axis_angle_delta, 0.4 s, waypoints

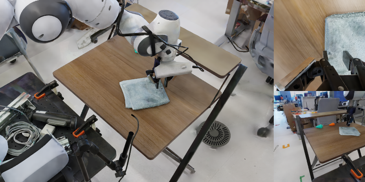R 676 -165 41, -1 1 -100, -88 48 1, 35. Camera 39 -724 930, 45 50 -74, 74 -67 -1

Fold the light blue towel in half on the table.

position: 1.1 -0.6 -2.8; rotation: -0.76 -0.59 0.28 0.5; gripper: 3.6
